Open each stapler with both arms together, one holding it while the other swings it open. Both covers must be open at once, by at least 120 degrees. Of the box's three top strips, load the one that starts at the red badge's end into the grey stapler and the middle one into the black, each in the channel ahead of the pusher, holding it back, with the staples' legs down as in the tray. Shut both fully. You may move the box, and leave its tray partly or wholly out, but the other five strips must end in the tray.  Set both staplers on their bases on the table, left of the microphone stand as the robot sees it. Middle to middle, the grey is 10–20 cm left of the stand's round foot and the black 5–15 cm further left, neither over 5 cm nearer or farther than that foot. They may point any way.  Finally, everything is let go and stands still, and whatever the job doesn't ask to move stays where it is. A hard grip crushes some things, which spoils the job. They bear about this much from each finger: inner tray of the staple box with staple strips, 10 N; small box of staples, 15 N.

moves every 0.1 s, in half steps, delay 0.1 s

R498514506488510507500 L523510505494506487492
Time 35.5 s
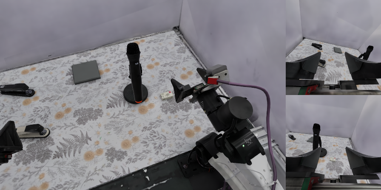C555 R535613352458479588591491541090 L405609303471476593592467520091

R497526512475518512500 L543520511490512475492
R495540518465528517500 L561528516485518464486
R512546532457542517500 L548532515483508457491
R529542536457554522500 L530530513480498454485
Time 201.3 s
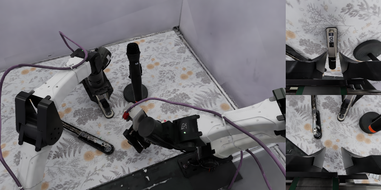C555 R490664321430556545554500584056 L456671366486597519586502551046

R449498469508498527500 L508418462499500502500
R458512465509498523500 L517404463504500501500
R460530455511492517500 L490410457507490500506
R464544452511490512500 L459422454507478500506
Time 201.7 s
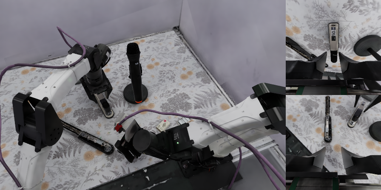C555 R481665313422547540546501589056 L457664364486597518587503550047

R479528477508498510500 L451446458504478501505
R491508496507504512500 L437472468504474501500
R500490512504508512500 L428496479506470502500
R506494516503508509500 L415512473503466502500
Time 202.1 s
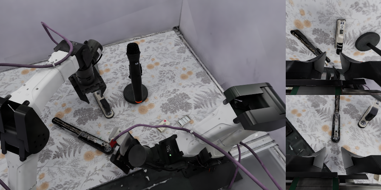C555 R476669306418543537541500591056 L449657356484597517582503558052

R512504515503506502500 L434502483506472502500
R514508514504506501500 L434492490512472500500
R516510513504506498500 L434492488512472500500
R511504509 L420500476509468501500
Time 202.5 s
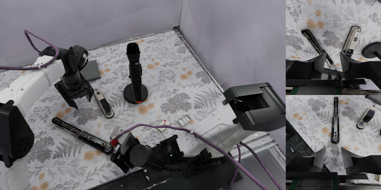C555 R477669308418542539543500590056 L438659353481597515574504568052

R504500505 L434496483509474501500
L432498484509472501500
L433500482508472503500
L426504475506470502500
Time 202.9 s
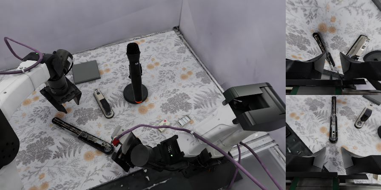C555 R477669308419542541544499590056 L427660349479597513564504576052

L435500479506474502500
L442498483508476503500
L454498486508480503500
L459500485505482503500
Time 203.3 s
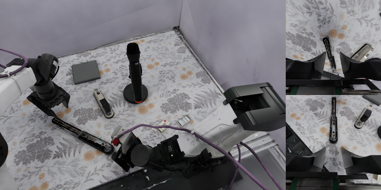C555 R477669308418541541544499590056 L417661346477597512555503583052

L463500487503484502500
L464498489503484502500
L470498487503486502500
L476496486503488502500
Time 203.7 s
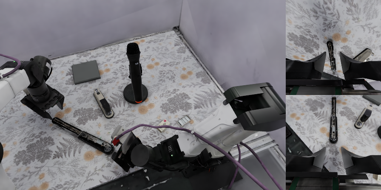C555 R477669308419541541544499590056 L412662345476596511550503586052

L480496487503488502500
L479496488503488502500
L479498488503488502500
L483496489503490502500
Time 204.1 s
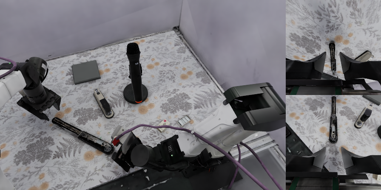C555 R477669308419542541544499590056 L409662344475596510547503588052

L489496491503492502500
L493494493503494502500
L494494494503494502500
L496494492
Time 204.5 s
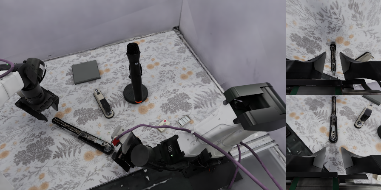C555 R477669308419542541544499590056 L408663344475596510546502589052

L496494492
L496494492
L497496498
hold
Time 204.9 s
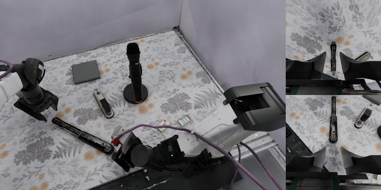C555 R477669308419542541544499590056 L408661343474596511544501590052

hold
hold
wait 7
R473494504498498511500 L502522508501502498500
R447488508497496519500 L501540517505502496500
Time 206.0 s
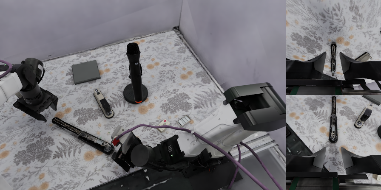C555 R477669308418542540544499590056 L407662343474596511544501590052

R434500516501498517500 L499558516502502497500
R435510526504500512500 L500566514499504494500
R434500524506500513500 L502568511497504493500
R436490520505500515500 L506564506494506494500
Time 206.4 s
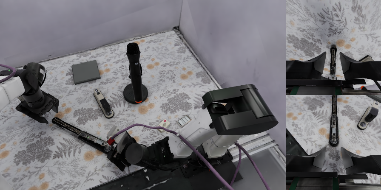C555 R471675311418541541544499590056 L406669343474596511543501590052

R446484517505500515500 L507554504496506492500
R451486516503498514500 L508536506497506493500
R458490516504498512500 L508524506497504493500
R464492515503500509500 L508516506497504493500
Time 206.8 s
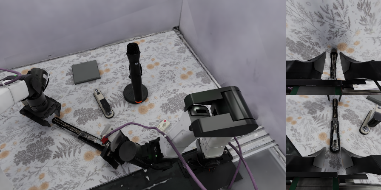C555 R465675313417538541544500590056 L406674343474596510543502590052

R470494513503500507500 L509514504497504493500
R472496513503500507500 L509514504497504493500
R476500515 L509512504499504494500
R480506516503502502500 L509510504499504494500
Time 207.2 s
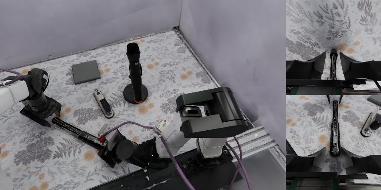C555 R463676314417537541544501590056 L406675343475596509543503590052

R481500514 L507506504
R481492511 L505502503
R486494510
R489494509
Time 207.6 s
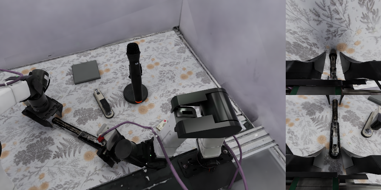C555 R462677314417537541544500590056 L407676344477597509545502590052

R489496509
R490494508
R492494504
R494496501502498501460 L499496502500500500471
